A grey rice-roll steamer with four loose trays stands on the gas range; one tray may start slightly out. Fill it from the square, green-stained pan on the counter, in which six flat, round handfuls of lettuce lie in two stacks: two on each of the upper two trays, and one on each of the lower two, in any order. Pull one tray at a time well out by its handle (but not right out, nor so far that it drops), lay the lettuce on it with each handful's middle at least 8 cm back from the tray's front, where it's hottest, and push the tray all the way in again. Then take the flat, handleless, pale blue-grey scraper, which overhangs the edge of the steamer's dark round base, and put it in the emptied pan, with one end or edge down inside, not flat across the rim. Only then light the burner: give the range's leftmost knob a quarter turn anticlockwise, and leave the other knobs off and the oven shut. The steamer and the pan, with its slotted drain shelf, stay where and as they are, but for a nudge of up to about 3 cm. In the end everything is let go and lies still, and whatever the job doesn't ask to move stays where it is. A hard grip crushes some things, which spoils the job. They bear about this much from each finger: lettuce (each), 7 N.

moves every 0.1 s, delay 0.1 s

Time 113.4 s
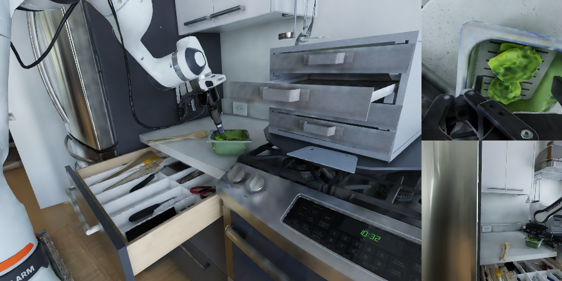C519 R505564455529596502494500600080e429458359

R502517507
R502515507
R502515507
R502515506
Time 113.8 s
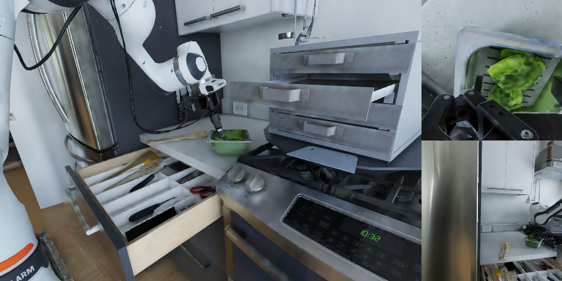C519 R505568455529596502494500600080e430458360

R502512506
R502509506
R502506506
R502505506
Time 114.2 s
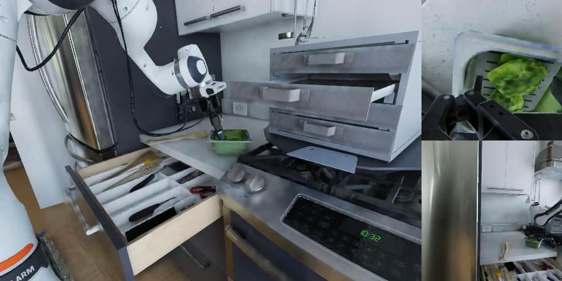C519 R505569455529596502494500600080e431459361

R502505506
R502504506
R503503505
R503501504
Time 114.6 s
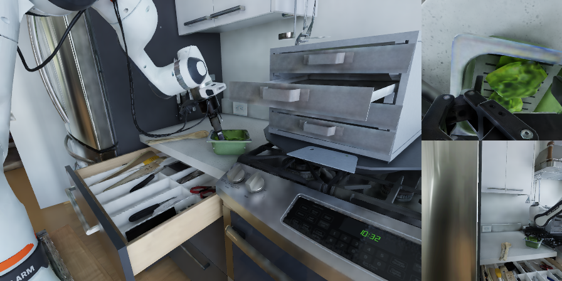C519 R505570455529596502494500600080e431459361

R503500503
R502499502
hold
hold
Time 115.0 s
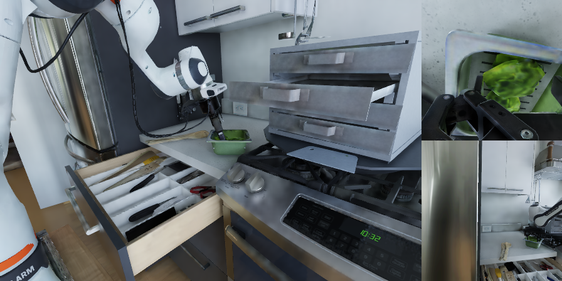C519 R506571457529596502494499600080e432460362

hold
hold
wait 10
R499499500500499500470
R499499500500499500470
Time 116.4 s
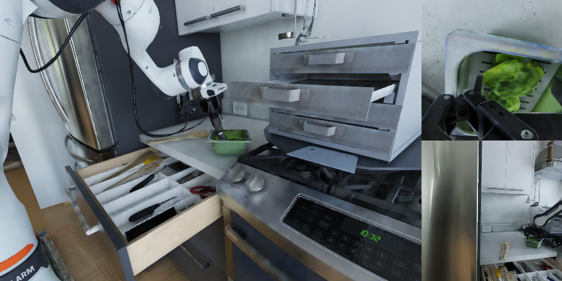C519 R506571456529596502494500600078e432460362

R500499500500500500472
R500499499500500500482
R500499499500500500491
hold
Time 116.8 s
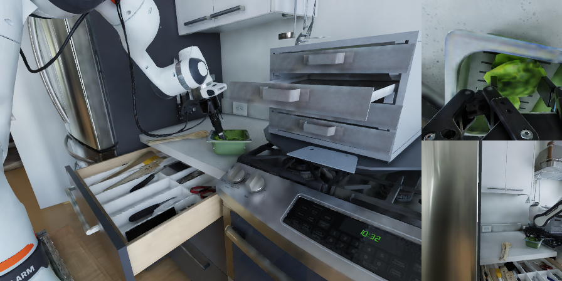C519 R506571457529596502494500600050e432460362

R500475499
R500451499
R499453500
R496465500
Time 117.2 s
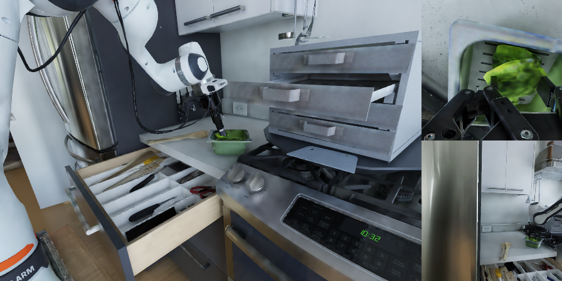C519 R507565456530595501494500600050e431459361

R494484500
R494498500
R495504500
R495504501
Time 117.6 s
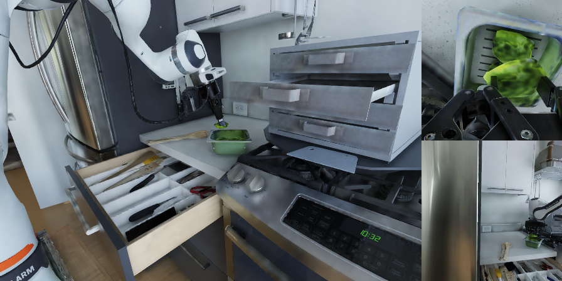C519 R507557456531595501494500600050e428457359

R496503501
R498502500
R499502500
hold
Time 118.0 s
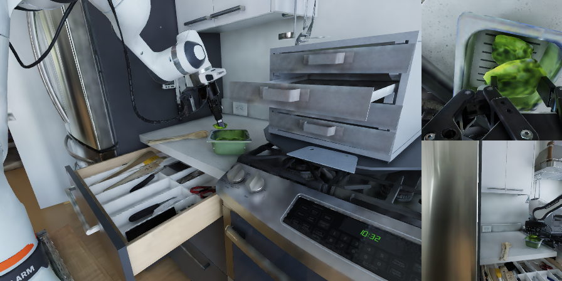C519 R506558456529596502494500600050e428457359

hold
hold
hold
hold
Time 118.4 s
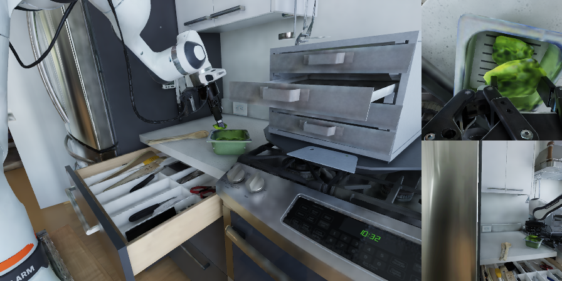C519 R505558456529596502494500600050e428457359

hold
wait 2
R502479488500498499500
R503459475501496499500
R504439462501494498500
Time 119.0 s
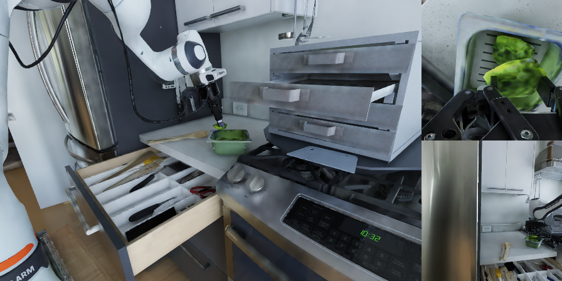C519 R506557456528596502493500600050e427456358

R502426451500494497500
R497443458499496497500
R494445456498496497500
R493446455498495498500
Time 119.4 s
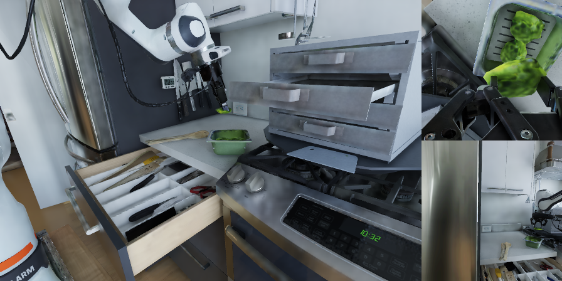C519 R509537445530595506486498599050e418450349

R498441450498495499500
R503435444499494498500
R509437439499494498500
R513441436500494498500
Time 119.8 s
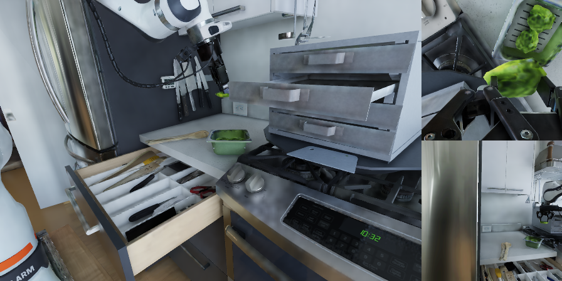C519 R511522434531595507481499598050e410447342

R515455441500494498500
R516467447500495498500
R516476453499495499500
R511485465499496500500
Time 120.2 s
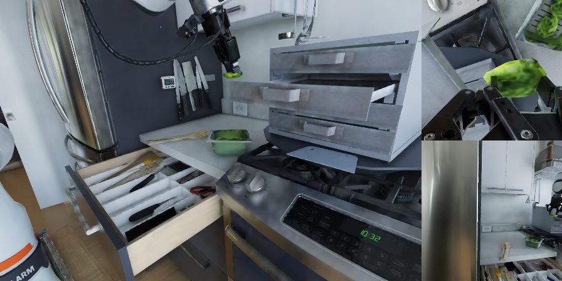C519 R518507416533594510474499597050e403445336

R514488467499497500500
R518490466500497500500
R522490461500496500500
R519490467500497500500
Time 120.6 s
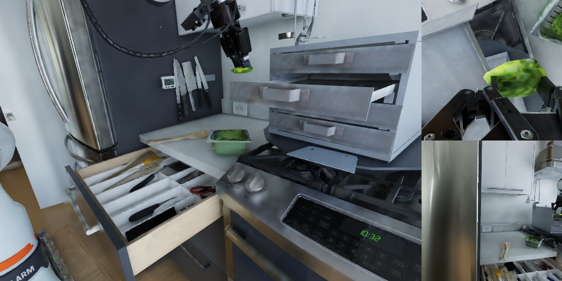C519 R523505408533594510470500596050e402445334

R522491468500497499500
R525493469501497499500
R529494467501497498500
R527494473501497498500
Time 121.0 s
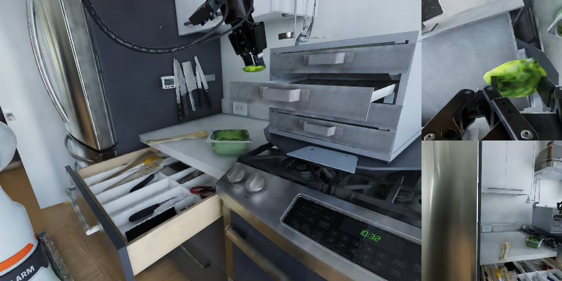C519 R530504396532594511467500594050e403445332

R530496473501497498500
R533498474501497498500
R538499471501497498500
R534498476501497499500
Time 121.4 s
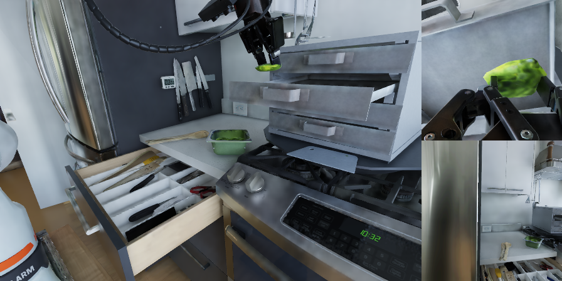C519 R537504387533594513463500593050e405445332

R536500476501497499500
R537502476501497498500
R539504474501496498500
R535504478501497498500
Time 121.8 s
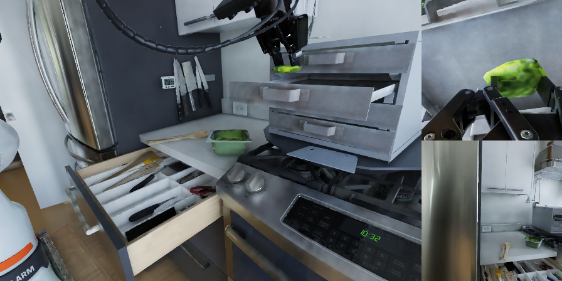C519 R544506380532593515461499592050e409445332

R531509484
R526512491
R523513496
R520512497
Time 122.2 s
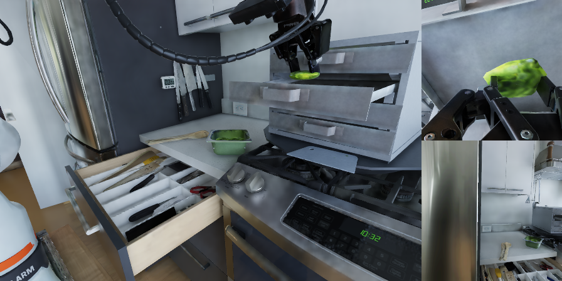C519 R551510374532593516459499591050e414446333

R518509497
R516506497
R515504497
R514503497
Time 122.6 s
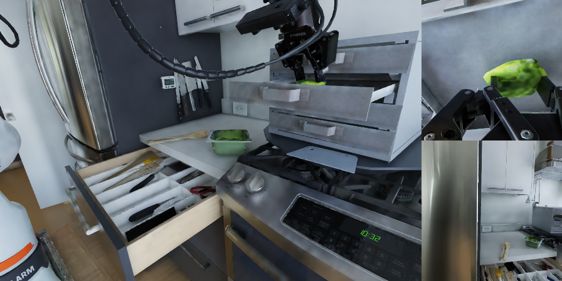C519 R554515373532593516458499591050e417447334

R514503497
R514503497
R513501497
R512499498
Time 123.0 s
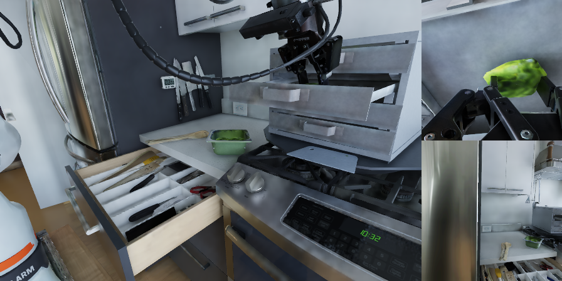C519 R555517373532593516458499591050e418447334

R510497499
R509497499
R509497499
R509496499
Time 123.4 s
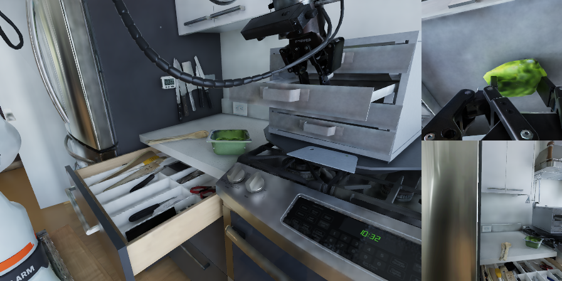C519 R556517373532593516458499591050e419447334

R508497500
R505498501
R503499501
hold
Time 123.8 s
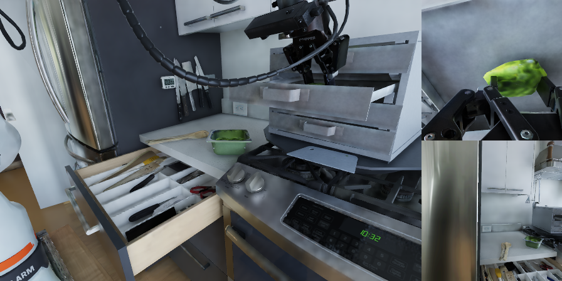C519 R558516372534593516459499591050e420447334

hold
hold
hold
hold
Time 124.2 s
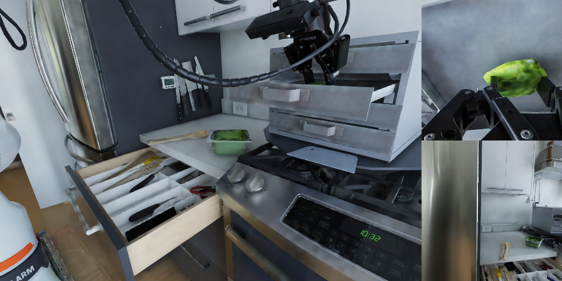C519 R559516372534593516459499591050e420448335

hold
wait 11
R498500500500500500525
R498500500500500500525
R489480507500500500523
